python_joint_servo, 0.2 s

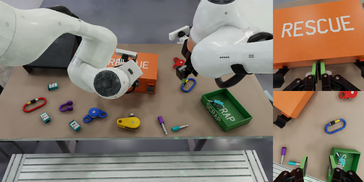R joints 27 -21 1 -145 -10 134 9, 418 -208 166, 21 -2 -98, 48 -87 12, 46. L joints -17 5 -23 -135 92 156 -113, 472 38 83, 70 -10 -71, -15 -99 0, 6. Camera -135 12 713, 66 -3 -75, -2 -100 2
right.servo_j([0.471, -0.371, 0.020, -2.524, -0.166, 2.338, 0.156])
right.gripper.move(0.046)
left.servo_j([-0.298, 0.080, -0.403, -2.361, 1.610, 2.718, -1.966])
left.gripper.move(0.006)

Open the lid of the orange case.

right.servo_j([0.473, -0.372, 0.019, -2.525, -0.165, 2.337, 0.156])
left.servo_j([-0.298, 0.080, -0.400, -2.361, 1.610, 2.722, -1.966])
left.gripper.move(0.000)
